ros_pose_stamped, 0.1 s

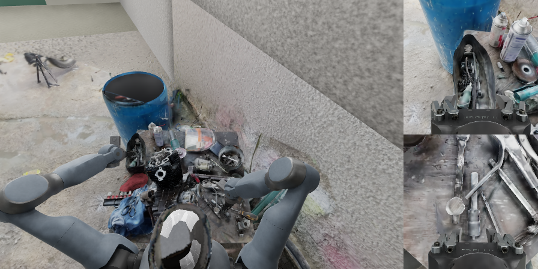R 354 -180 61, 1 0 -100, 75 -66 0, 44. L 571 428 222, 57 10 -82, 18 -98 1, 74. Camera -77 -37 1197, 66 3 -75, 9 -100 3
right_pose: {position: {x: 0.3535, y: -0.1799, z: 0.0615}, orientation: {x: -0.912, y: -0.411, z: -0.004, w: 0.000}}
right_gripper: {position: 0.0443}
left_pose: {position: {x: 0.5709, y: 0.4280, z: 0.2222}, orientation: {x: -0.949, y: -0.087, z: -0.301, w: 0.024}}
left_gripper: {position: 0.0740}

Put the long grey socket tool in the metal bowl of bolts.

right_pose: {position: {x: 0.3541, y: -0.1805, z: 0.0527}, orientation: {x: -0.912, y: -0.411, z: -0.003, w: -0.001}}
right_gripper: {position: 0.0450}
left_pose: {position: {x: 0.5711, y: 0.4280, z: 0.2224}, orientation: {x: -0.949, y: -0.087, z: -0.302, w: 0.024}}
left_gripper: {position: 0.0751}
